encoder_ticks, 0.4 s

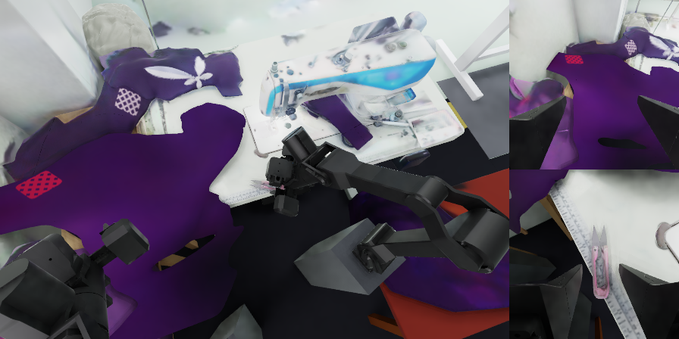R joints 5 84 38 -19 -19 -34, 296 -148 27, 37 36 -86, 68 -73 -1, 45. L joints 1 68 74 -45 -1 1, 347 239 289, 78 3 -63, 2 -100 -2, 86. Camera 141 41 750, 29 -22 -93, -60 -80 0
2102,3004,2477,1836,1830,1666,45,2059,2825,2895,1537,2035,2056,86

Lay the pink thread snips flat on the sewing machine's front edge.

2111,3026,2470,1867,1832,1673,47,2059,2825,2895,1537,2035,2056,86
